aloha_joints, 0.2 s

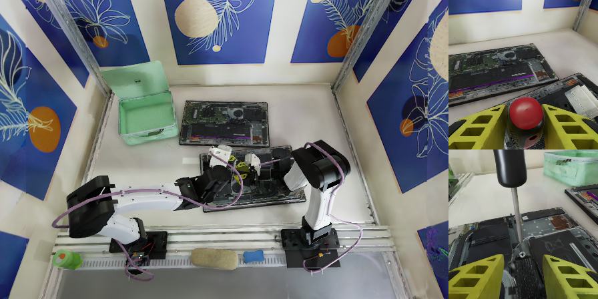R joints 22 109 20 63 -57 -18, 246 -54 59, 14 96 -24, 98 -17 -7, 34. L joints -68 83 43 12 -43 -21, 252 -13 187, 87 -34 -35, -35 -94 3, 30. Camera -164 -9 951, 50 0 -86, -2 -100 -1
[-1.193, 1.444, 0.748, 0.208, -0.754, -0.375, 0.32, 0.392, 1.903, 0.356, 1.092, -0.986, -0.313, 0.36]

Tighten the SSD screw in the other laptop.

[-1.193, 1.444, 0.748, 0.208, -0.754, -0.375, 0.00, 0.365, 1.971, 0.415, 1.115, -1.137, -0.376, 0.37]
